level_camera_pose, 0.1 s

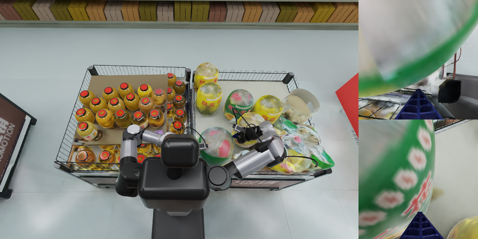R 389 1230 546, -57 78 24, 39 0 92, 0. L 139 1233 408, 58 81 6, 12 -2 -99, 0. Camera 1480, 0 87 49, 100 0 0
R597808386443578524539500592000 L535808352558581506512498401000

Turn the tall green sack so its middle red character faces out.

R596808386443579524539500592000 L535808353557582507513499401000
